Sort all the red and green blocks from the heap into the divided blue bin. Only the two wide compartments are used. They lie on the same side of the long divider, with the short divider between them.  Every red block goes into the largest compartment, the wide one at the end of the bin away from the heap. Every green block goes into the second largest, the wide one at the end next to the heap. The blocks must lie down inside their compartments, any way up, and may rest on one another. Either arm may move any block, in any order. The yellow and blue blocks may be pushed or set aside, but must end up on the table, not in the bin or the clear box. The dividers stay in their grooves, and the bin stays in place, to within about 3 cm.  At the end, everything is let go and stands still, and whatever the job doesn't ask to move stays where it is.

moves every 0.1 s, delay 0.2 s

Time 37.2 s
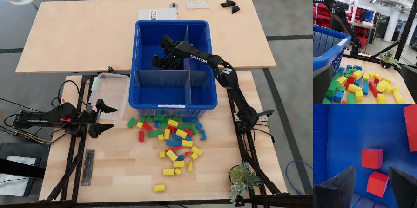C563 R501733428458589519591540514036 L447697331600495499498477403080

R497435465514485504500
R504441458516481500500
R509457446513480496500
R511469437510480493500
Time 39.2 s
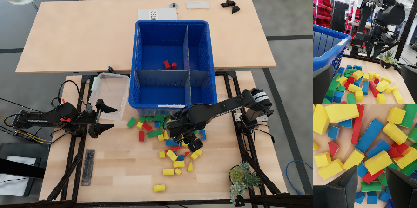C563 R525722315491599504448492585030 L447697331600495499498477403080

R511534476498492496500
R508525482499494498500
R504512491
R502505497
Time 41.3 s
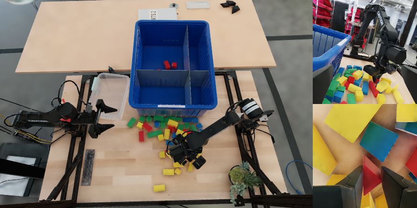C563 R532753301499600501435498576018 L447697331600495499498477403080

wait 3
R499487500
R500474500
R500456506500501500490
R498445513501503501490
R494439525502506503490
R493440534503508504490
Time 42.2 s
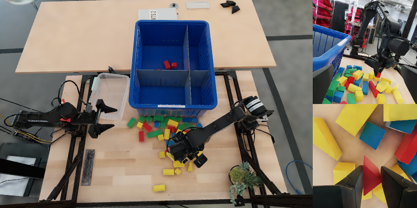C563 R532744302498600501435498576018 L447697331600495499498477403080

R491443543503510507490
R492445547503511508490
R492449550504510510490
R492450551505509511490
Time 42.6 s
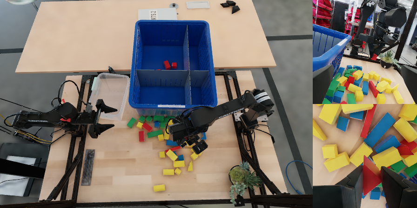C563 R528717317491600505446491584018 L447697331600495499498477403080

R492456556506509511490
R493461560507509511490
R494474566510508508490
R495483570511508506490
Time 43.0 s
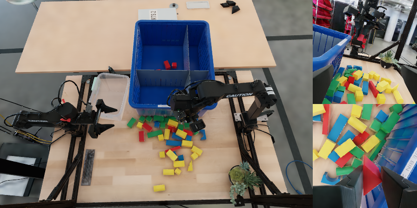C563 R524698338477597513459479589018 L447697331600495499498477403080

R496491572511508504490
R496496572511508503490
R497499572512508502490
R498501572511507501490
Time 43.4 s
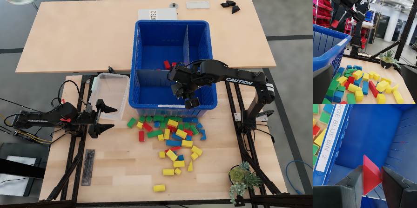C563 R521691366471591529472463589018 L447697331600495499498477403080

R499502572510506502490
R500502571509506502490
R500505571506506503490
R501507571503506504490
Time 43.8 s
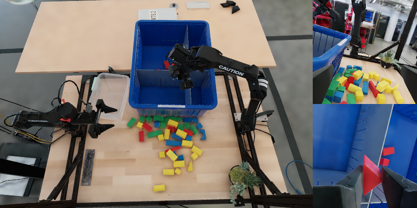C563 R519692395472585544481450584018 L447697331600495499498477403080

R501511571501507506490
R501514570500508507490
R501524565501511504490
R502533562502513501490
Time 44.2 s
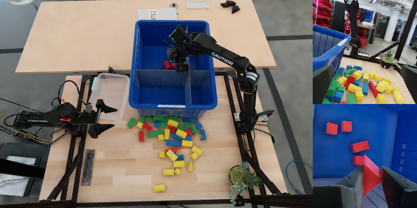C563 R519695420471582550491446583018 L447697331600495499498477403080

R503544553505511493490
R504553547507508487490
R506557539506503485490
R507558533503500486490
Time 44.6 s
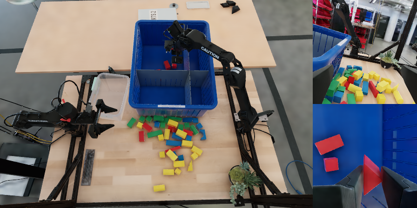C563 R519710447482579558504442581018 L447697331600495499498477403080

R505551525501498491490
R503544519500498495490
R501531512
R500522507
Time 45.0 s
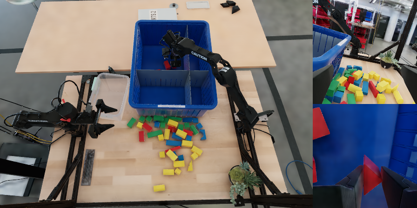C563 R521732459494579561494438578018 L447697331600495499498477403080

R500511503500500500514
R499504501500499500514
R500501500500500499511
hold
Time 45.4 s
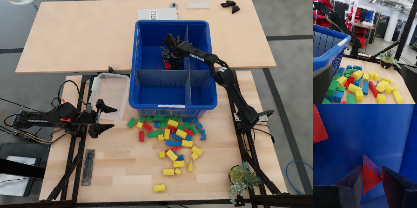C563 R521740462494579561493438578025 L447697331600495499498477403080

hold
hold
hold
hold
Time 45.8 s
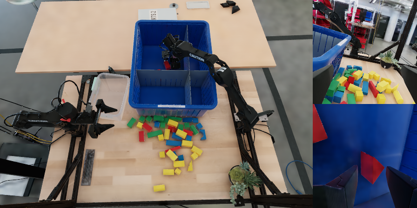C563 R521740462495579562492438578030 L447697331600495499498477403080

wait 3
R501490491 L500503500
R501480482 L501506500500500502500
R498460473499503504500 L501505500
R497447469500506508500
R497438466496506514500
R498436466492504519500
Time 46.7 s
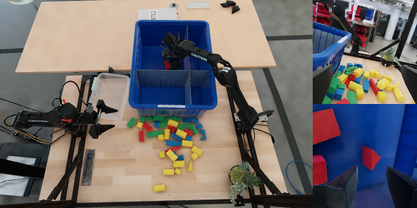C563 R521729454494579561496439579030 L448698331600497499499477403080

R504442460491495513500
R508448453493487505500
R512464441498481493500 L503503499506500505462
R514474434503479487500 L505508498513501511462
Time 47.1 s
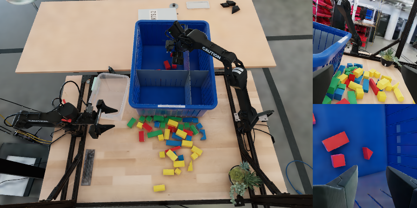C563 R521704439479582553507447585030 L448698331600497499499477403080

R514484430506480487500 L508514495523503518473
R515487430506482490500 L511519495530505523492
R516493428504484494500 L513522494534509526500
R516496428503484497500 L513523495535511527500
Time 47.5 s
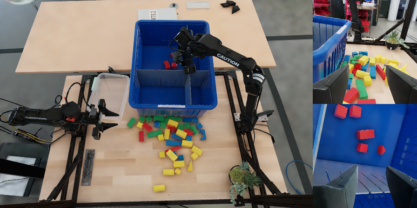C563 R526694416477584550478446581030 L450701330599512498499493400043

R516499427501483500500 L513523495534515527500
R516499427499482502500 L513524495533517527500
R517501428498480504500 L513523495532520527500
R518501428497478506500 L513524494531523527500
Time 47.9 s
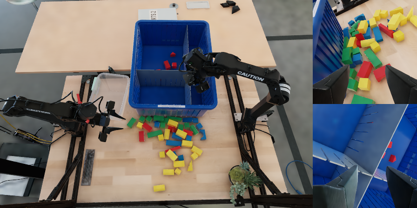C563 R533692387469582548459443571030 L455710329586550499479535409042

R518503427496475508500 L515525496527525528500
R518503427495473510500 L516526496525527529500
R520506428494471512500 L517531496519528531500
R521510428493470512500 L519533496514528532500
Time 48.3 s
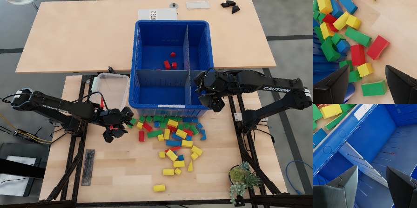C563 R541692358450581532443442558030 L461722327558581503436548440042

R522512429491468513500 L519532497507523530500
R523513430490467513500 L518530497502519527500
R522513438490470512500 L514524498499513520500
R520511445490473511500 L510518499498509514500
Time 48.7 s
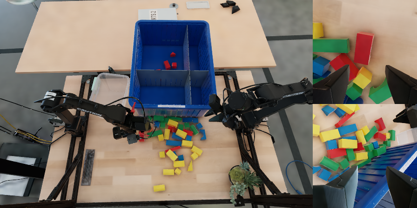C563 R552696326430571493432436536030 L469736325515599504403515481042

R515507460492480508500 L505510499499504507500
R512505470494485506500 L502503499
R506503486497493503500
R503502496
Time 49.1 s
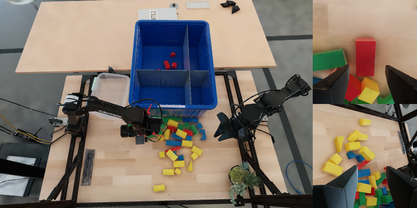C563 R560700306429558460431431522030 L472742325498600500400498491042

hold
hold
hold
hold
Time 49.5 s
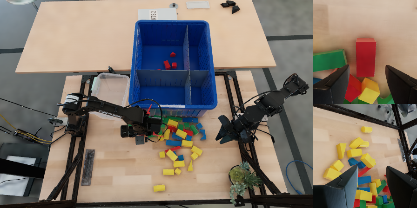C563 R561700304430556456432430520030 L472742325498600500400498491042

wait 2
L501507500500501499500
L502512501
L502519501
L501521501
L499520500
L500517500
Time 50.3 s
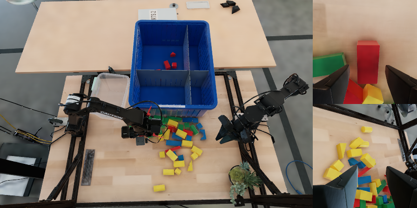C563 R561700304430556456432430520030 L473748325499600500400499492042

L501509500500500499473
L500503500500500499473
L499500500500500500482
L500500500500500500489
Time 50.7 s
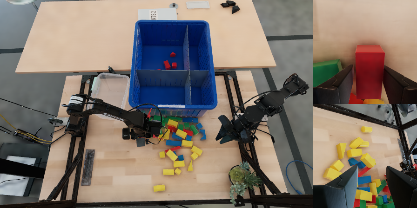C563 R561700304430556456432430520030 L473753325499600500400499492030

L500499501500500500489
L500499500500500500489
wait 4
L500486500
L500472500
L501452501500500498490
L502440502500499497490
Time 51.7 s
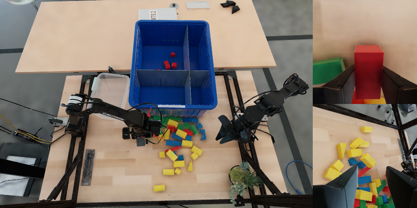C563 R561700304430556456432430520030 L473749325500600500400500491027

L504430505500498493490
L505428507501497490490
L507428514503495486490
L507430519504494485490
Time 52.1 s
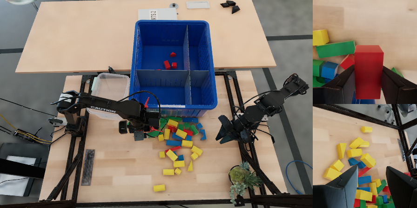C563 R561700304430556456432430520030 L474725327506600501401506490027

L507442530506490486490
L508453540507486487490
L509470555506479490490
L510480566504473491490
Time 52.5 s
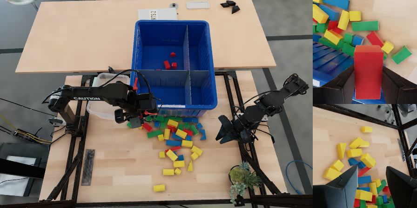C563 R561700304430556456432430520030 L478699336525596510405526481027

L510489573502470491490
L510494574502469491490
L509498574502469490490
L509499573502470489490
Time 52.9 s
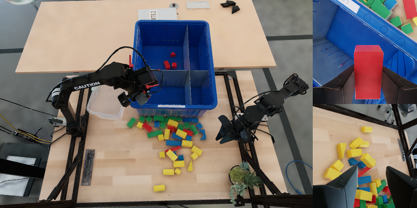C563 R561700304430556456432430520030 L481692363530592526423540450027

L509500574501472487490
L509501574500473486490
L508503574498474484490
L509504573497475482490
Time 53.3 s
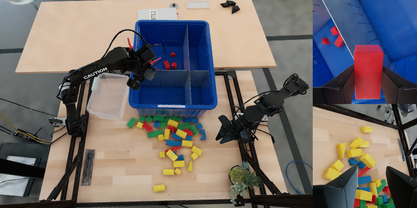C563 R561700304430556456432430520030 L483692393530586542456551426027

L509509572496478481490
L509513572495480482490
L509522563498484488490
L508529555501487494490
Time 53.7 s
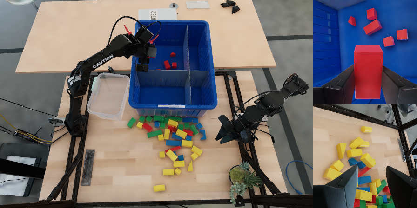C563 R561700304430556456432430520030 L485695423534579551496555417027

L506544538505492506490
L503554524507495516490
L497564508502496520490
L494569498497497520490
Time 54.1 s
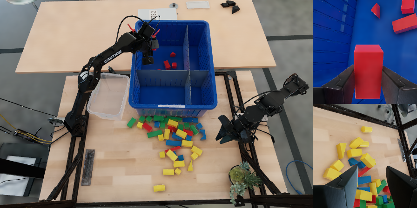C563 R561700304430556456432430520030 L486709443527577558511558419027

L494561497494497513490
L497551497494497507490
L499535500497498502490
L500526501
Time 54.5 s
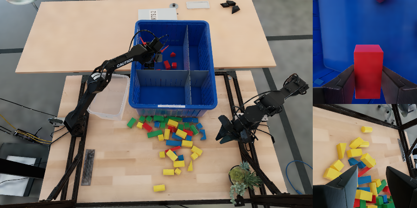C563 R561700304430556456432430520030 L484734443507583556501556417027

L501513501500500500514
L500505500500500501514
L500501499499501501511
hold
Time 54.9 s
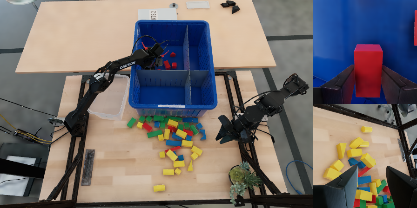C563 R561700304430556456432430520030 L484743443506584554502554416033

hold
hold
hold
hold
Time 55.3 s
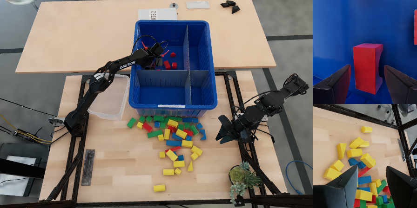C563 R561700304430556456432430520030 L484743443505584554501554416039

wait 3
L500488500501500499500
L500477500501500498500
L504474502507500491528
L509479506513500485528
L517473509518501478518
L523463510520502474500
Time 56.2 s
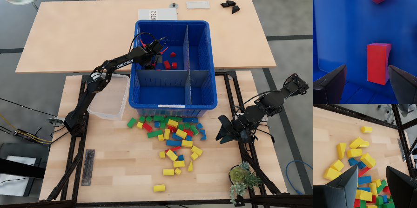C563 R561700304430556456432430520030 L485735444512580559505559419057

L527444507519504472500
L529433503517505473500
L523428492507507483500
L515430481498509492500
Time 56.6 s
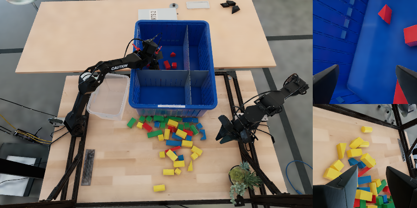C563 R561700304430556456432430520030 L495719448537553576525573437067

L504445465492509505500
L500459454491509513500
L496475438496511524500
L493485430502514530500
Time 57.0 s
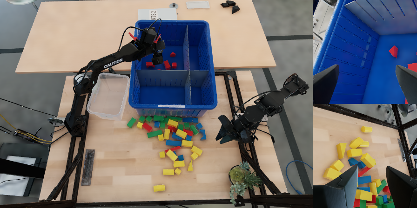C563 R561700304430556456432430520030 L501695439549553570522570432067

L494494425507518532500
L493498426509520532500
L493500425510523530500
L491501426510524528500
